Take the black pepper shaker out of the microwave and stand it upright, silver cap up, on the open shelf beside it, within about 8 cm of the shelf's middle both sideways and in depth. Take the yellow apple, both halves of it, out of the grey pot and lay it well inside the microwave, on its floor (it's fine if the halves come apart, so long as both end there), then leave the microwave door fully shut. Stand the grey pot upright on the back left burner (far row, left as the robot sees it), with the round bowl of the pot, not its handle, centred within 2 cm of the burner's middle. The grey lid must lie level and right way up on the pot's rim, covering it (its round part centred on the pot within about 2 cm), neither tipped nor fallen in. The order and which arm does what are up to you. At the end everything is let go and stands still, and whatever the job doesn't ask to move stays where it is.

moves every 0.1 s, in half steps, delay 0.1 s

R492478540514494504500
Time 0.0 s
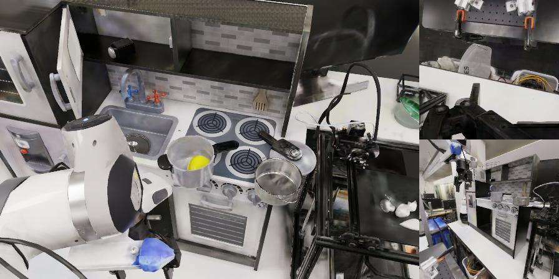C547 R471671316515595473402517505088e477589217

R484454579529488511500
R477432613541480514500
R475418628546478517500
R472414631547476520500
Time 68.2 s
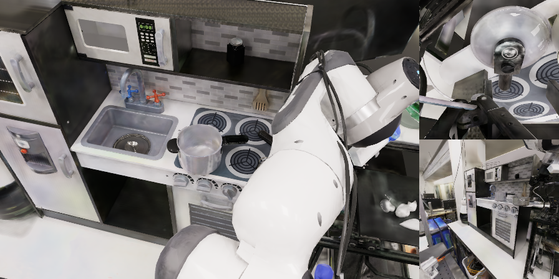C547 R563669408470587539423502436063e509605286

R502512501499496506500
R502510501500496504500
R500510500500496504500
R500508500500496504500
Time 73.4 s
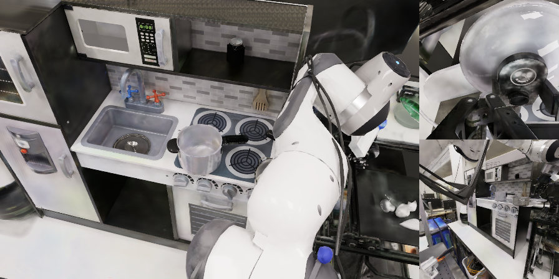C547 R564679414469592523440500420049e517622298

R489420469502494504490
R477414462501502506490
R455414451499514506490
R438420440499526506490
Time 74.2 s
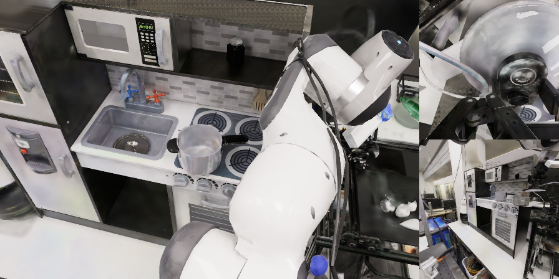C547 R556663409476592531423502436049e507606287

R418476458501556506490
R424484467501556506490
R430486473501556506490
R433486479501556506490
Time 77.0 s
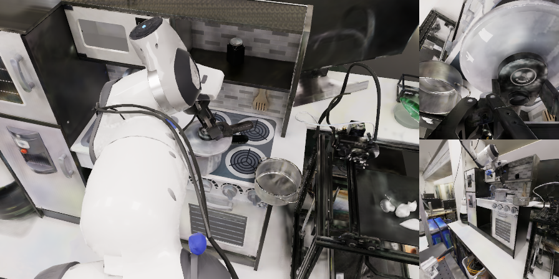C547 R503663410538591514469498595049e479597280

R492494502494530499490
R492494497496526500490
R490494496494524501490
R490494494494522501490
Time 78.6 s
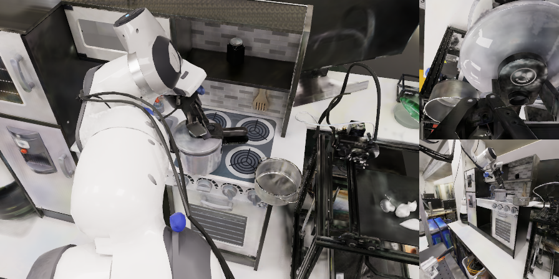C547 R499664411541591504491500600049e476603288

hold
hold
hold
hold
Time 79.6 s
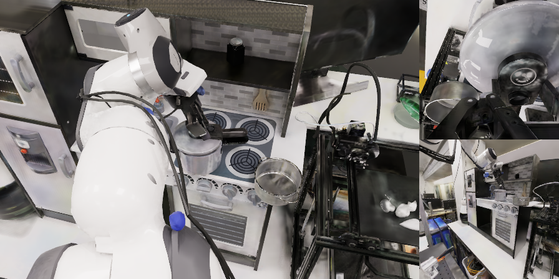C547 R499664411541591503491501600049e476604289

R507522500
R506528501
R503526502
R502522504
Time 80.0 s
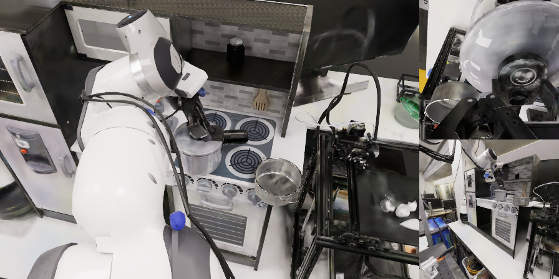C547 R500666410541591502491502600049e476604289

R501514506503498502514
R503508507503498502514
R503506507503498502514
R503504507503498502508
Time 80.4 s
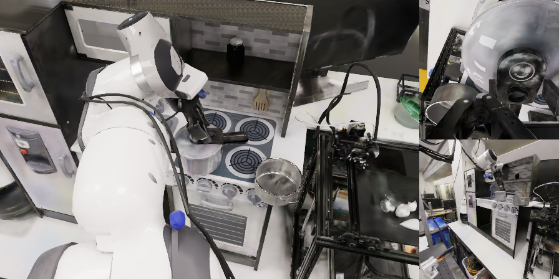C547 R500667410541591502491502600063e475604289

R491478506
R480450506
R457446501505500489507
R438452494505500477507
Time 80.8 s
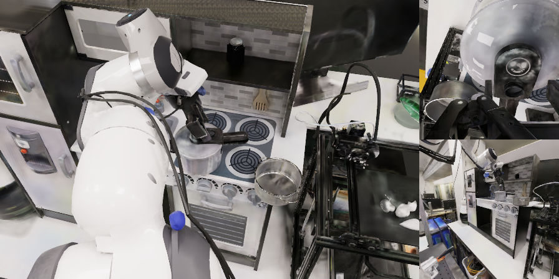C547 R497661411542591503490501599068e474604289

R425480491503500464500
R426502490505502454500
R454510495506504464500
R464520497506504464500
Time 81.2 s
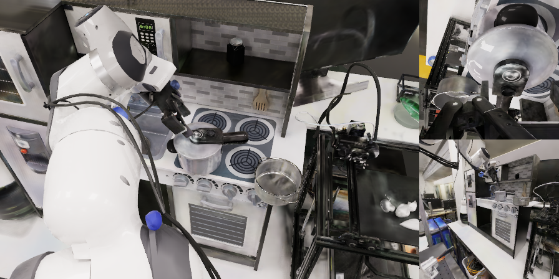C547 R485659410554584505488502599070e469605289

R479520496507506466500
R483516497507506466500
R488512497507504474500
R488510497506502475500
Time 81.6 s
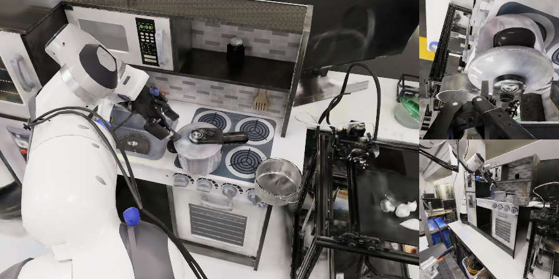C547 R480662409564576505490502599070e464606289

R491508499507502478500
R492506497505502480500
R492506497505502480500
R492506497505502480500
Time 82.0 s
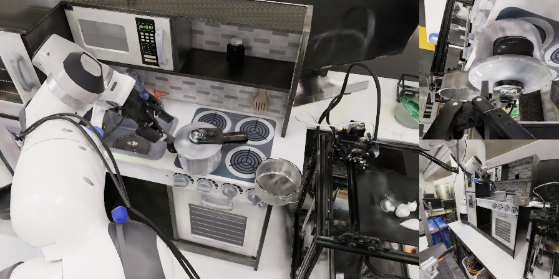C547 R477663409569572506489502599070e461608290

R491506499505502480500
R490506501505502480500
R496504502506502483500
R500502504506502487500
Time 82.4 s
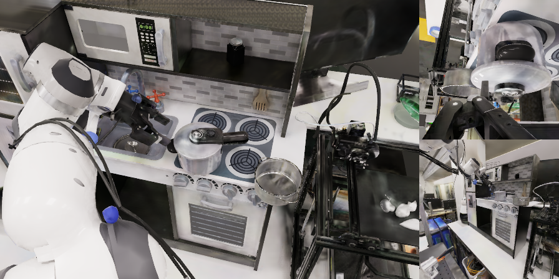C547 R475664408573568506490503599070e459609290

R506500506506502490500
R507498507505502492500
R507496507505502492500
R506496506505502492500
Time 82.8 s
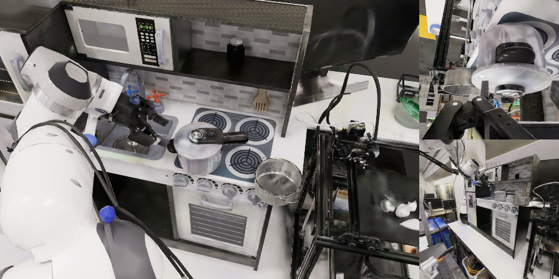C547 R475664408574567506490502599070e459609290

R504498505504502493500
hold
hold
hold
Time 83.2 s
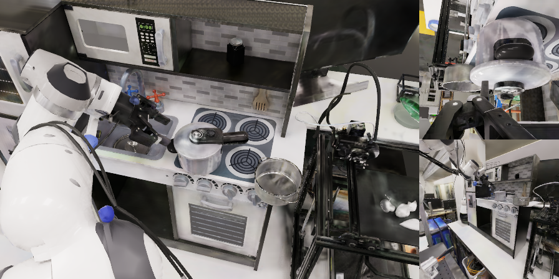C547 R476664409576564506491501600070e458610290

hold
hold
hold
hold
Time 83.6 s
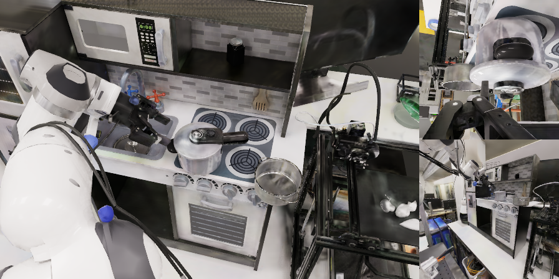C547 R476663409577564507491500600070e458610290

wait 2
R501526498500496500500
R502544497
R505556496500494500500
R507558500502492501500
R510552504503492502500
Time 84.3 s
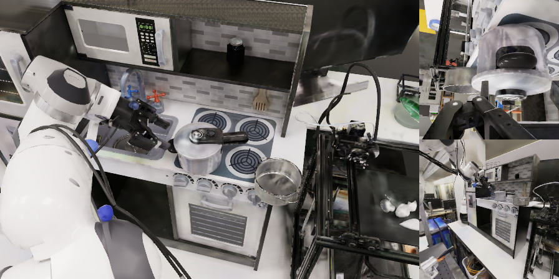C547 R475669408577563506491502600070e458610291

R512542503503494502500
R512534503502496504500
R514528504504496505500
R514526504504496505500
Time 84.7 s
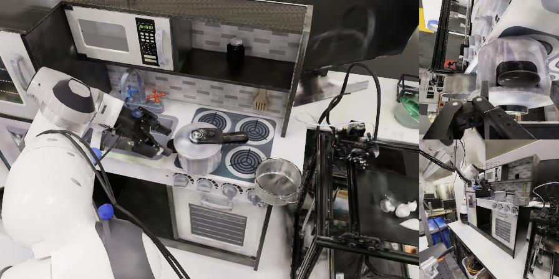C547 R476673408577563506490502599070e458610291

R516526505504496505500
R514526504504496505500
R514524504504496505500
R511518505502496504500
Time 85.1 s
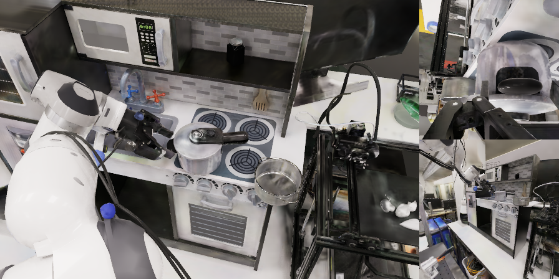C547 R478676408577563507490502600070e458610291

R510514504502496504500
R507512504502496504500
R507510504502494504500
R507510504502494504500
R507510504502494504500
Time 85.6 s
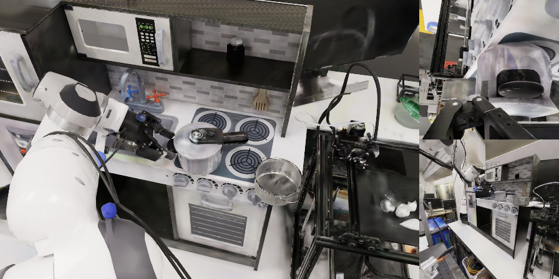C547 R478677408577563507490502599070e459610291

R506508501
R504502498
R501498494
R499494494
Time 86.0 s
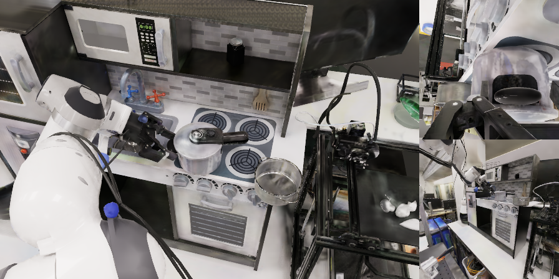C547 R479678409576564509488501599070e459609290

R498496496
hold
hold
hold
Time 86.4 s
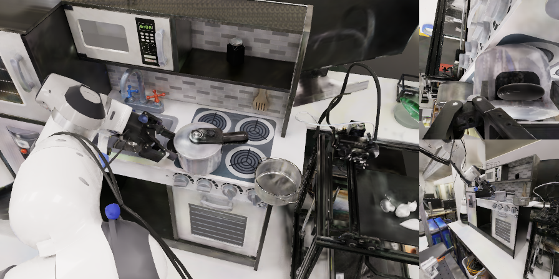C547 R479677408576565509487501599070e460608289

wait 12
R501498503
R501496503
hold
R502498501500502500460
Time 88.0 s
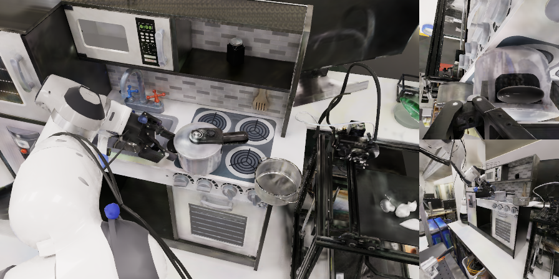C547 R478678408576565509487501599070e460608290

R502500501500502500460
R503500499500502500460
R502500497500502500460
R502500497500502500460
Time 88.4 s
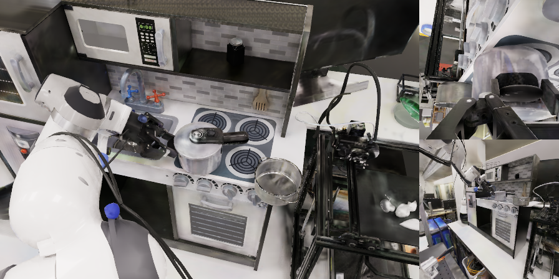C547 R478677409576564509488500599050e460609290

R502500497500502500460
R502500497500502500460
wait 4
R499484497
R500468500
R507464516500484500490
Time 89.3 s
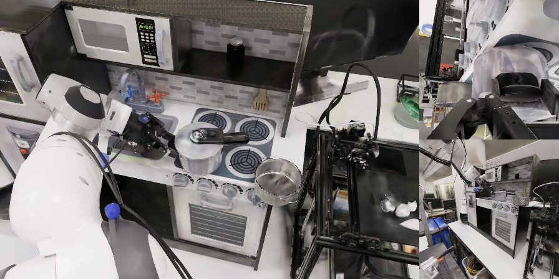C547 R479677409576564509489500599050e460609290

R511466531500470500490
R521476558500466500490
R526484575498466499490
R525490565498474499490
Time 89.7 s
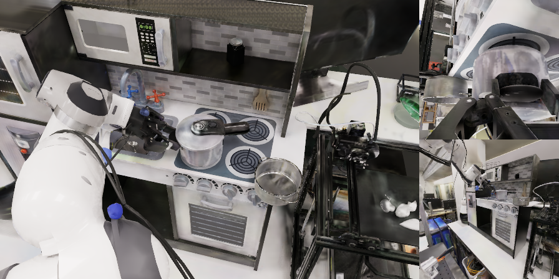C547 R481674416574565517478499598050e461609291

R522490578498480499490
R518490592499484497490
R509488584499486497490
R508492592501488498490
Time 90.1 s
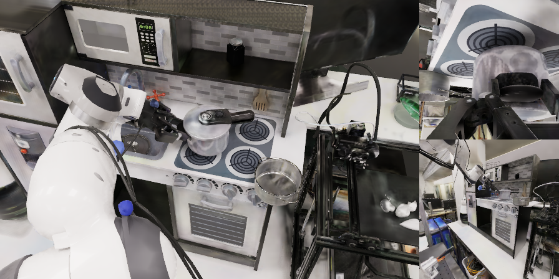C547 R485674423574564520475500597050e462612295

R506494593500490500490
R503492586499492502490
R502494579498492503490
R500496568496494502490
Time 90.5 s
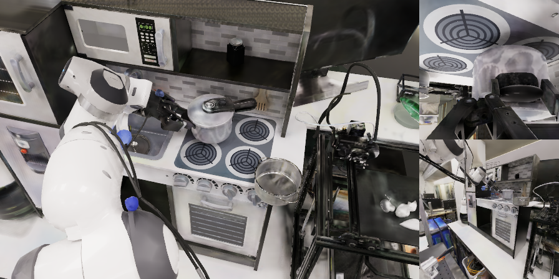C547 R488674434574563522472499596050e462621302

R500496557496494502490
R496494545496496502490
R493500534
R492506524
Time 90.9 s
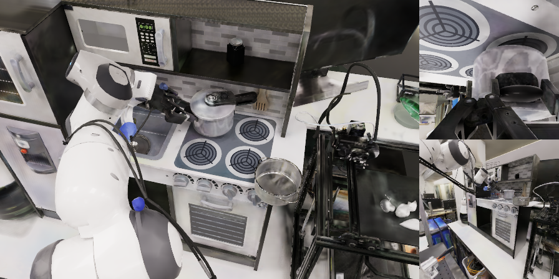C547 R489674440574563522472499596050e463629307

R492510516496494502490
R491506511496494502490
R491506506496494502490
R491504506498494503490
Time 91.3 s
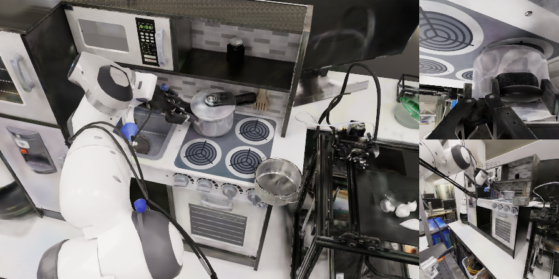C547 R489677441575563522472499596050e463632309

R491506506498494503490
R491504506498494503490
R491502506498494503490
R491502506498494503490
R491502506498494503490
R491502506498494503490
R491502506498494503490
R491502506498496503490
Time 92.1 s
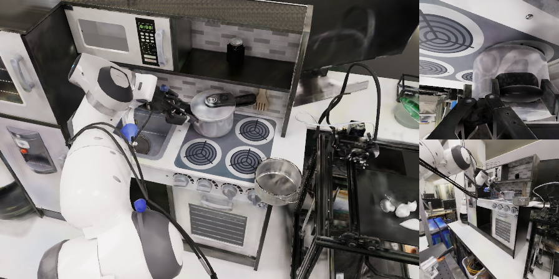C547 R489678441575563522472500596050e463633309

R491502506
R494502506
R497502505
R500502504
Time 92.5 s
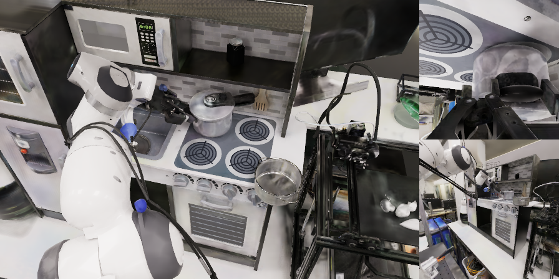C547 R488677442574564522471500596050e463633309

R500502504
R500502504
hold
hold
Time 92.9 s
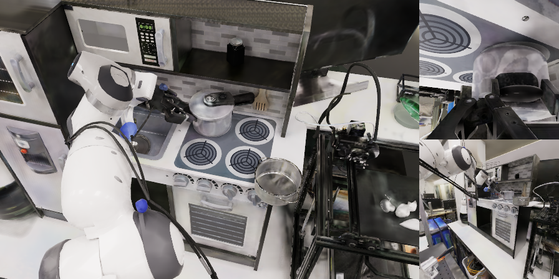C547 R488677442573564522470500596050e463633310

hold
hold
hold
hold
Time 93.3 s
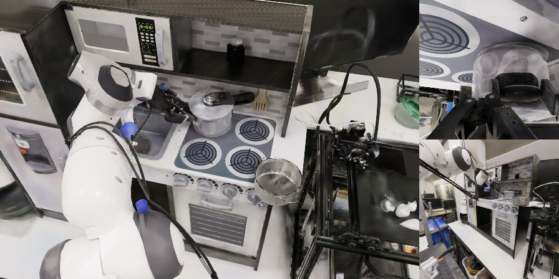C547 R488678443573564523470500595050e463634310

R501502498500500500518
R501502498500500500518
R501502498500500500518
R501500498500500500511
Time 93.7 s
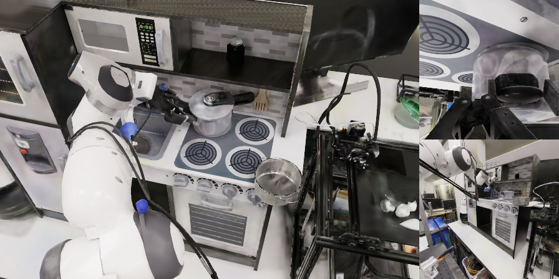C547 R488678443573564522470500596066e463634310

R499498497
R499496497
R499496497
R500496496
R500496496
R500496496
R500496496
R500496496
R500496496
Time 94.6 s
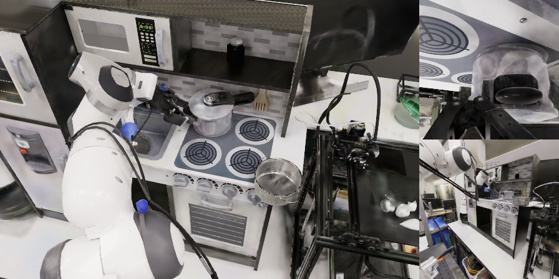C547 R488678443573564523470500595068e463634310

R500498496
R478480486
R454462479
R441454454
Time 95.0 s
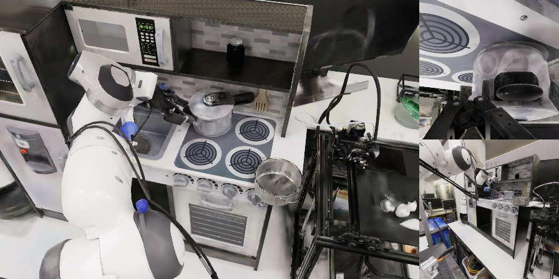C547 R486676443573564524470499595068e462632309

R439454431
R451464420
R467470416498506496500
R482476423499506494500
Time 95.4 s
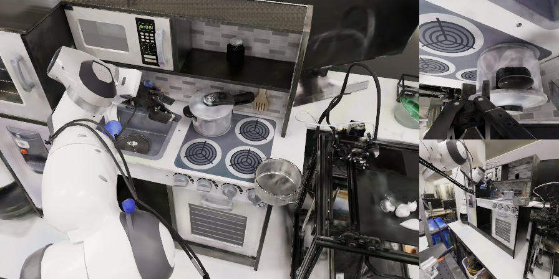C547 R476670436571566525468499595068e460624303

R493480432499506494500
R498484442500506493500
R499484452500504493500
R500486462503504492500
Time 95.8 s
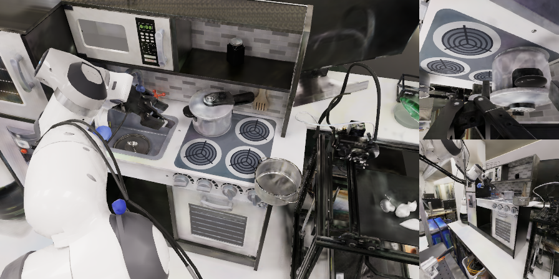C547 R474669428571567523469500595068e459617298

R500486467503504492500
R500486474503502492500
R499484476503502492500
R499484478504502493500
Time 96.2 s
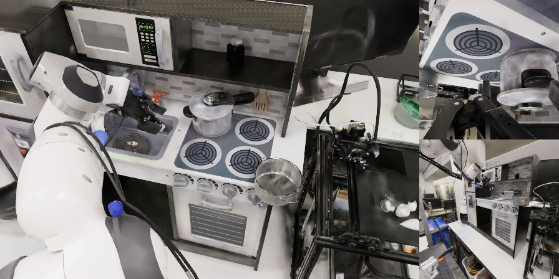C547 R473668424571566523469501595068e459613294

R501484484504502493500
R504486490504502493500
R505486496504502493500
R504488500504502493500
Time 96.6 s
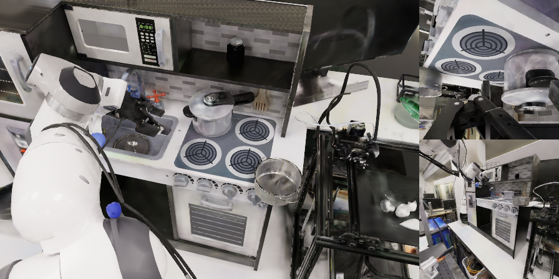C547 R473668422571567523469501595068e459611293

R505488503504502493500
R503490502503502495500
R502494501
R501496498
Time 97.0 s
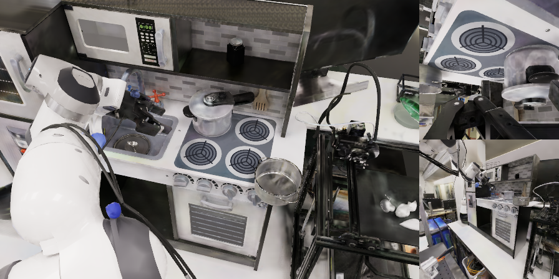C547 R473667422573565524469500595068e459611292

hold
hold
hold
hold
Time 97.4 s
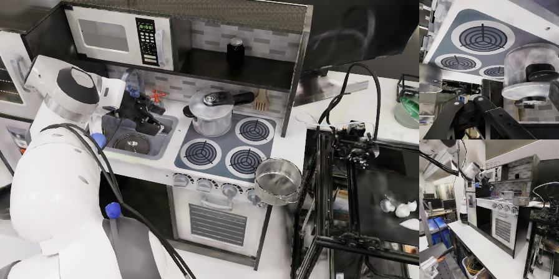C547 R473666422573564523470500595068e459611292

hold
hold
hold
hold
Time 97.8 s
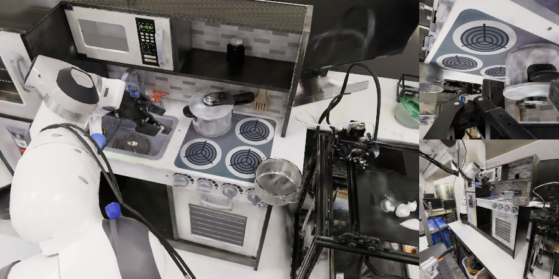C547 R473666422573564523470500595068e459611292

hold
hold
hold
hold
